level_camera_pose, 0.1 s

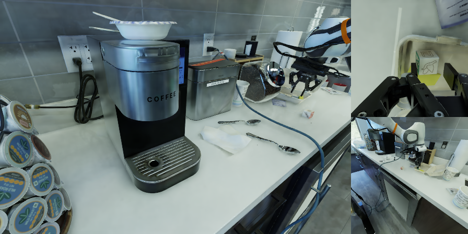R 649 314 845, 2 98 18, -68 -12 72, 44. Camera 367, 1 49 87, 100 -1 0
R662578461502598518432488572044

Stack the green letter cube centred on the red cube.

R663581462503598519435487575044
